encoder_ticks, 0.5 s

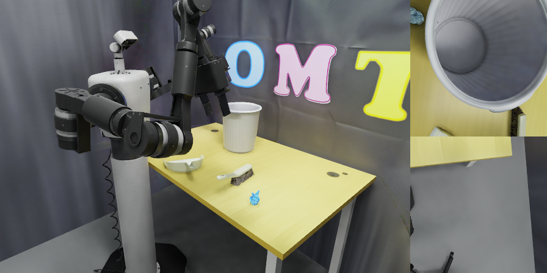R joints -8 59 75 -104 67 149 3, 462 -405 434, 33 0 -94, 60 -77 21, 80. L joints -24 50 -22 -100 91 -113 61, 454 391 407, 47 5 -88, 77 -51 38, 80. Camera 504 -1153 627, -10 93 -34, 99 10 0
1955,2714,2899,869,2815,3749,2081,80,1772,2615,1793,905,3084,767,2748,80

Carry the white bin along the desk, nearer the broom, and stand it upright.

1957,2718,2899,870,2816,3751,2085,80,1677,2562,1986,892,2959,856,2463,80
